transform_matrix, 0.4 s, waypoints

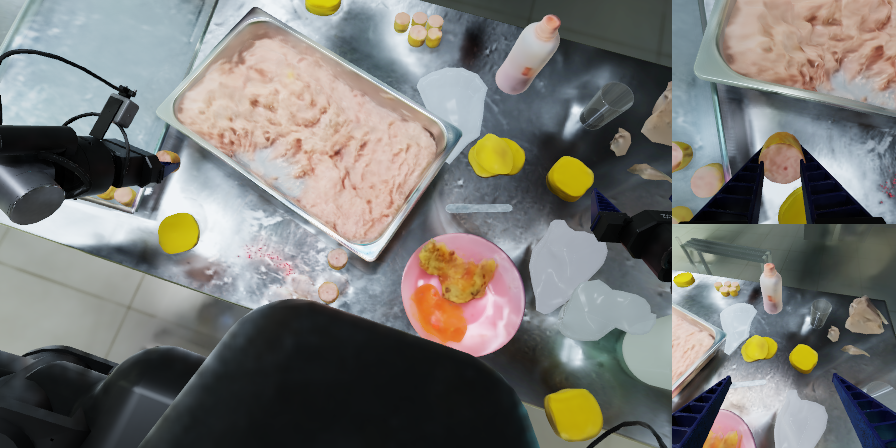R 444 -327 276, 80 20 -57, 24 -97 0, 103. L 353 396 93, 57 -20 -80, -13 -98 15, 32. Camera 133 -2 807, 27 9 -96, 31 -95 0
right matrix: 0.552 0.244 0.798 0.444 0.135 -0.970 0.203 -0.327 0.823 -0.004 -0.568 0.276; gripper: 0.103
left matrix: 0.813 -0.130 0.567 0.353 -0.016 -0.979 -0.202 0.396 0.582 0.155 -0.799 0.093; gripper: 0.032

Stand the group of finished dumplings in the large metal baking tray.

left matrix: 0.894 0.235 0.382 0.392 0.257 -0.966 -0.008 0.477 0.367 0.105 -0.924 0.085; gripper: 0.030
